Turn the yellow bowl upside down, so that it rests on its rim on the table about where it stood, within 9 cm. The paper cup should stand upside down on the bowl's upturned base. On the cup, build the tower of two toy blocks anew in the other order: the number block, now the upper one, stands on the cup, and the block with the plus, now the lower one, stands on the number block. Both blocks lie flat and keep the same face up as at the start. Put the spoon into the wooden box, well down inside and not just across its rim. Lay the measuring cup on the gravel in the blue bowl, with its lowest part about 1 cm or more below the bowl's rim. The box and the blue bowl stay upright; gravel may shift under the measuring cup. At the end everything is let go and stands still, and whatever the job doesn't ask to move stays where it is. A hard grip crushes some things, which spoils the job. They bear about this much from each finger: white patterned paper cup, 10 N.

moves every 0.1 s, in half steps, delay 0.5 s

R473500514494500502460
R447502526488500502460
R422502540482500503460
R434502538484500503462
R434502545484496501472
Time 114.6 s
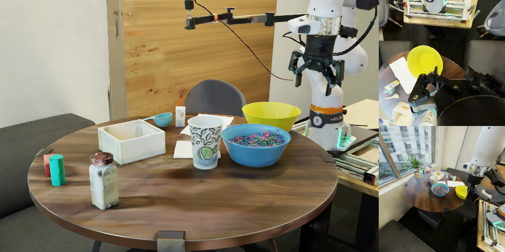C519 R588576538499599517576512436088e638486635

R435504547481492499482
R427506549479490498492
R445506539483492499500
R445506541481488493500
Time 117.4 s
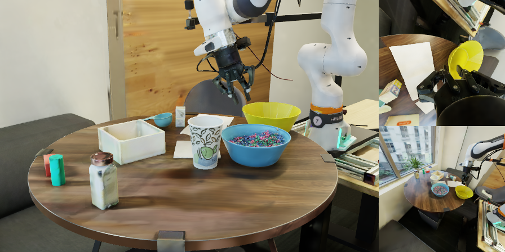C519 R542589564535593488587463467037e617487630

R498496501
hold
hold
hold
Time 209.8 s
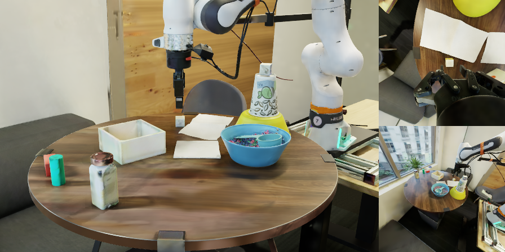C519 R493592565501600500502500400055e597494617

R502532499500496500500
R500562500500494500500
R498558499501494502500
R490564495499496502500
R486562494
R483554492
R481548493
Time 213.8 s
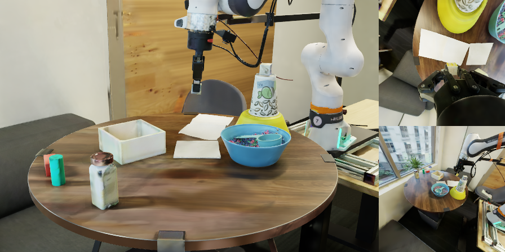C519 R510575559492599493496493400030e616487625

R636416480503526491490
R635420477507526488490
R608450478509522487490
R579476485509518489490
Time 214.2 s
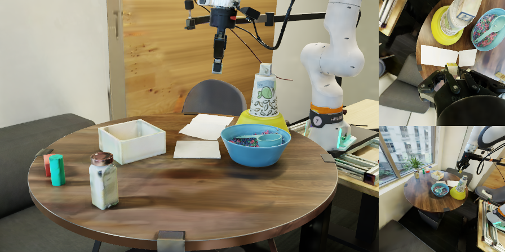C519 R526558554491599492488490401030e629486631

R552500493509516489490
R537512497507514489490
R529512498508512491490
R526510496506512492490
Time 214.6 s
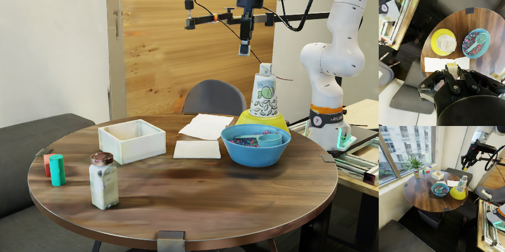C519 R545546549493600494479493403030e637486635

R528508496506510492490
R528506496506510492490
R528506496506510492490
R522504498505510494490
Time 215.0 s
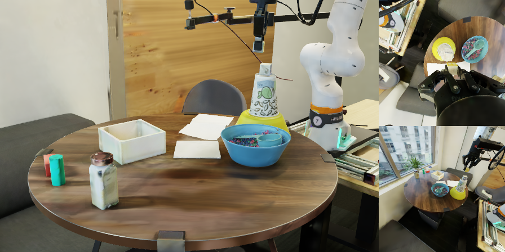C519 R551546548496600497475496403030e639486635

R516502499505510494490
R511500503503508497490
R509498503503508497490
R509498503503508497490
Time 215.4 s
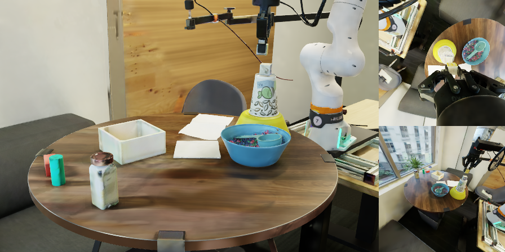C519 R554547547498600499474498404030e638486634

R509498503503508497490
R509498503503506497490
R505498503
hold
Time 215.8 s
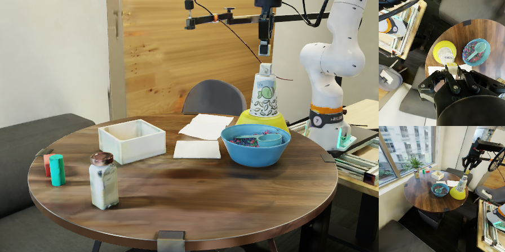C519 R555547546499600499473499404030e638486634

hold
R496502501
hold
hold
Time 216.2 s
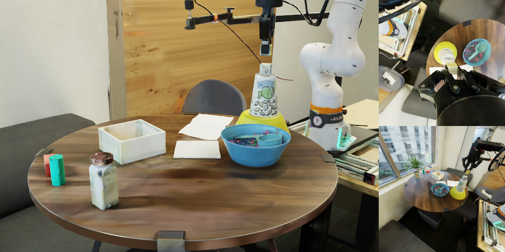C519 R556547547500600500470500405030e638486634

hold
hold
hold
R499516502500504500490
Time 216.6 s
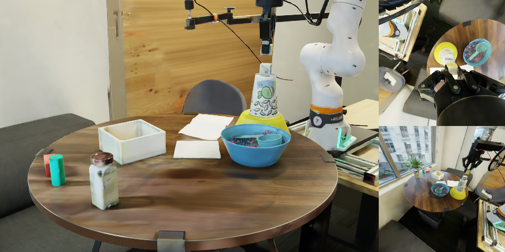C519 R556547547500600500469501405030e638486634

R499532504500508500490
R499538504500506500490
R499542502
R496534501
R496526499
R498516499497502505490
R498512499495502506490
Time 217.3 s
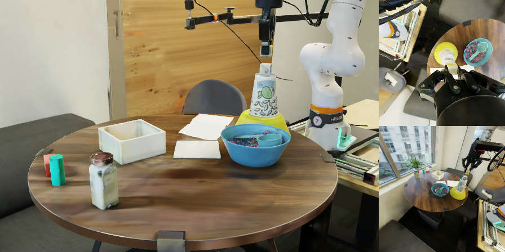C519 R556549547502600501468502405030e637486634

R498510499495502506490
R498510499495502506490
R501508502497502503525
R503504503499500502525
